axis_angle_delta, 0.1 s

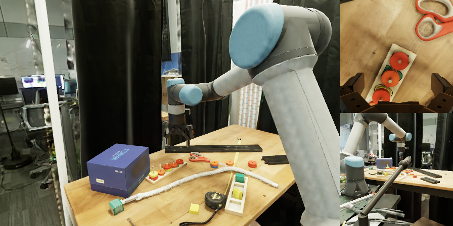R 659 -99 106, 0 0 -100, -89 -46 0, 85. Camera 79 500 466, 70 -67 -24, -70 -71 -5

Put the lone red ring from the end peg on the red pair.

position: -0.1 -0.1 -1.0; rotation: -0.47 0.12 -0.88 0.2; gripper: 4.8
